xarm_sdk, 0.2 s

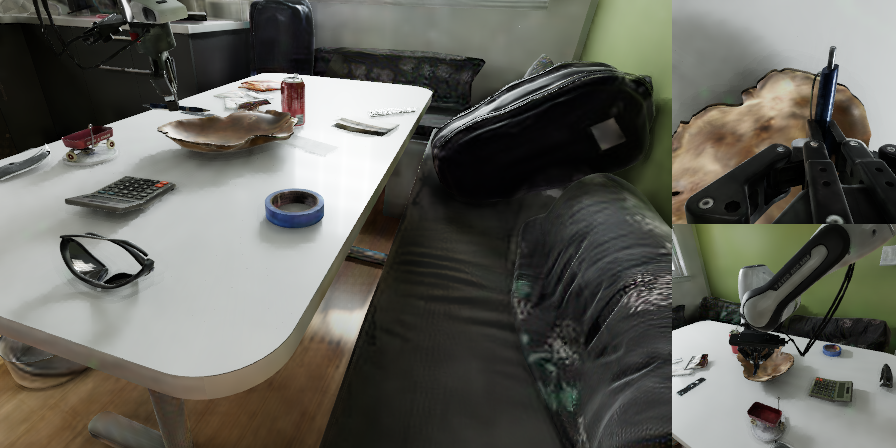R 698 333 97, 14 3 -99, 62 77 11, 10. Camera 269 -507 322, 66 55 -51, 66 -75 4
arm.set_servo_cartesian([697.6, 332.7, 97.4, 173.5, 4.9, 140.6])
arm.set_gripper_position(93)

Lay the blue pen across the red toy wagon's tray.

arm.set_servo_cartesian([613.2, 360.0, 116.6, 177.5, 4.9, 128.9])
arm.set_gripper_position(1)
